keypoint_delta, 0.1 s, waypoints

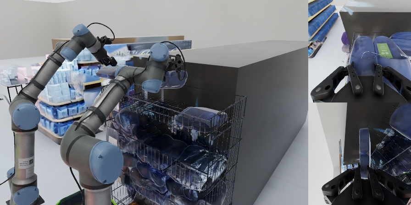R 48 225 1195, 9 45 89, 3 89 -45, 19. L -251 227 1390, 43 72 54, 78 0 -62, 58. Camera 1648, 0 31 95, 100 0 0

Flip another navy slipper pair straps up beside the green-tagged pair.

R510491493494520492494485509 L506500499469499527530499478
